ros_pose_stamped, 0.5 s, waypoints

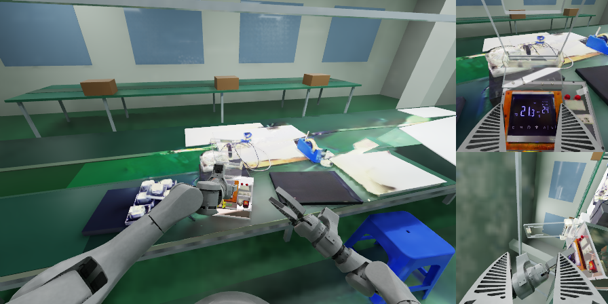R 386 -150 212, 62 70 35, 46 4 -89, 89. L 533 46 135, 81 -11 -57, -14 -99 -1, 104. Base. Camera -118 26 685, 87 0 -50, 0 -100 1
right_pose: {position: {x: 0.3858, y: -0.1497, z: 0.2118}, orientation: {x: -0.558, y: 0.113, z: -0.412, w: 0.711}}
right_gripper: {position: 0.0886}
left_pose: {position: {x: 0.5333, y: 0.0464, z: 0.1346}, orientation: {x: 0.884, y: -0.065, z: 0.462, w: 0.026}}
left_gripper: {position: 0.1041}
base: {forward: 0.0000, left: 0.0000, turn_left: 0.000}

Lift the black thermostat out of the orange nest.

right_pose: {position: {x: 0.3858, y: -0.1494, z: 0.2123}, orientation: {x: -0.560, y: 0.108, z: -0.415, w: 0.709}}
right_gripper: {position: 0.0888}
left_pose: {position: {x: 0.5338, y: 0.0439, z: 0.1302}, orientation: {x: 0.882, y: -0.069, z: 0.466, w: 0.026}}
left_gripper: {position: 0.0989}
base: {forward: -0.0007, left: -0.0006, turn_left: 0.000}
